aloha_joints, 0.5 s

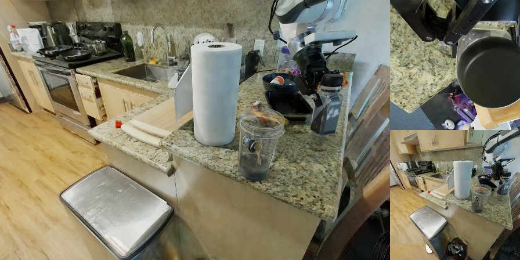R joints 6 30 -23 -80 16 61 5, 475 -55 123, -69 28 -67, -40 -92 3, 54. Camera 259 585 378, 69 -50 -52, -60 -80 -2
[0.097, 0.523, -0.397, -1.405, 0.273, 1.061, 0.086, 0.61]

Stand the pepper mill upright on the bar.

[0.104, 0.513, -0.400, -1.417, 0.318, 1.091, 0.103, 0.16]
